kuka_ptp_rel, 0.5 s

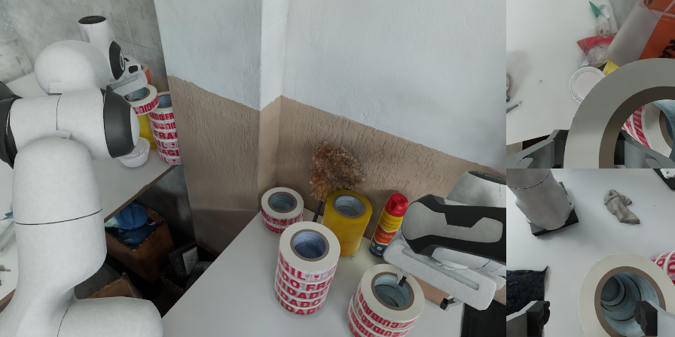R joints 10 -21 -6 -160 6 123 -113, 306 -266 219, -27 10 -96, 37 93 0, 77. L joints 19 34 11 -76 -7 120 19, 674 655 327, 16 9 -98, 83 -55 9, 34. Camera -126 -6 873, 73 19 -66, 26 -97 0

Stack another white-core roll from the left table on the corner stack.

R: GRIP(78.0)
L: PTP_REL {A1 -7.65, A2 -14.78, A3 -0.67, A4 -25.76, A5 7.42, A6 10.06, A7 -11.19}
L: GRIP(0.0)
